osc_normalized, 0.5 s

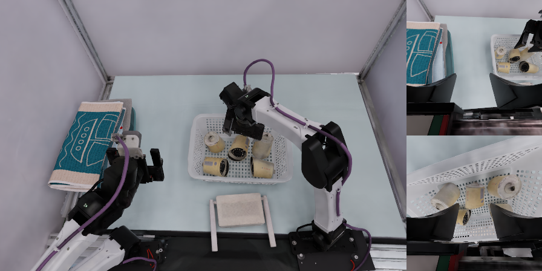R 358 -90 110, 37 -10 -92, -34 -94 -4, 80. L 218 220 235, 91 -13 -40, -12 -99 5, 88. Camera -171 24 959, 54 3 -84, -5 -100 -6

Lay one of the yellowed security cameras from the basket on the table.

[0.011, 0.017, -0.020, -0.021, 0.041, -0.012, -0.79, 0.000, 0.000, 0.000, 0.000, 0.000, 0.000, -0.99]
